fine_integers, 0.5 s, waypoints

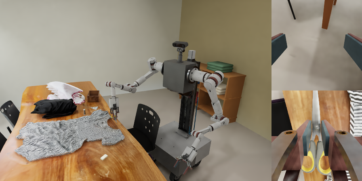R 709 -167 51, 8 19 -98, 94 -35 1, 15. L 555 477 -165, 76 1 -65, 2 -100 1, 78. Base. Camera 1444 1111 858, -57 -75 -34, -79 61 0
70880,-16663,5072,-24816,-17175,-2713,1495,55451,47681,-16500,28494,344,13213,7820,0,0,0

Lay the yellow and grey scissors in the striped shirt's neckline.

70857,-16383,4118,-24816,-17175,-2713,0,55445,47681,-16514,28506,342,13216,7820,-4,-6,-5
